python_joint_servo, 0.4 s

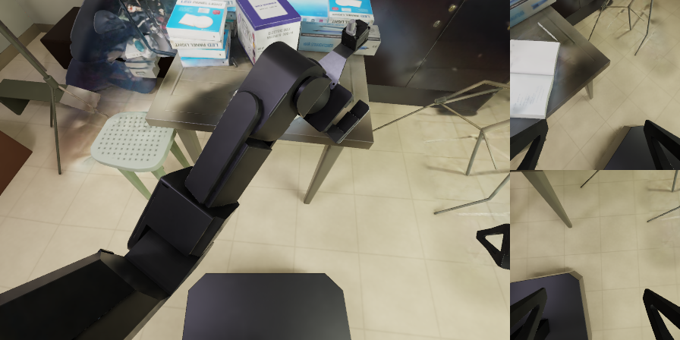R joints 38 27 -35 -129 -41 -3 72, 301 -418 146, 49 -8 -87, -18 -98 0, 99. L joints 28 6 -37 106 20 -4 -87, 519 -102 250, 43 -54 -72, -78 -62 0, 99. Torso joints 82. Base. Camera 217 25 555, 49 1 -87, 0 -100 -2
right.servo_j([0.669, 0.463, -0.620, -2.252, -0.714, -0.052, 1.261])
right.gripper.move(0.099)
left.servo_j([0.492, 0.098, -0.638, 1.856, 0.346, -0.069, -1.526])
left.gripper.move(0.099)
torso.move(0.082)
base.move(0.000, 0.000, 0.000)

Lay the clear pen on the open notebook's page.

base.move(0.020, 0.001, 0.013)
